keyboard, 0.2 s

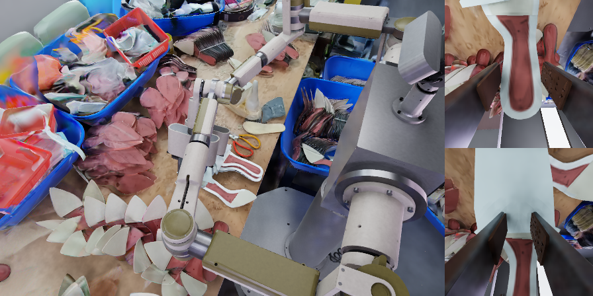R -80 919 567, -19 88 -44, 95 4 -32, 29. L -104 833 475, -14 91 -40, 92 -3 -38, 52. Camera 1073, 0 81 58, 100 0 0

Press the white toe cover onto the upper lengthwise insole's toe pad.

L> x27
